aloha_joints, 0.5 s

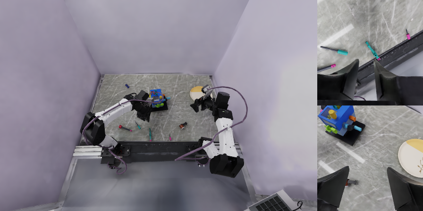R joints -12 50 47 -32 -42 -24, 268 -257 229, 74 53 -41, 58 -82 0, 81. L joints -39 85 65 -52 14 -16, 193 87 121, 8 -37 -92, -43 -85 30, 33. Camera -196 22 937, 53 -3 -85, -2 -100 2
[-0.678, 1.482, 1.131, -0.910, 0.246, -0.279, 0.38, -0.214, 0.865, 0.821, -0.555, -0.732, -0.427, 0.94]

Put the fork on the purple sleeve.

[-0.861, 1.652, 1.203, -1.057, 0.053, -0.837, 0.38, -0.219, 0.867, 0.821, -0.565, -0.732, -0.429, 0.94]
